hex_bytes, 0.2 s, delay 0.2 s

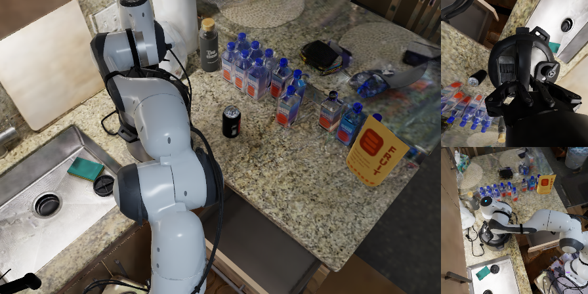R -223 1000 885, 0 100 0, -98 0 19, 30. Camera 1422, -1 83 56, 100 1 0

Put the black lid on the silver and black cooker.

7FB802800800800800ECD
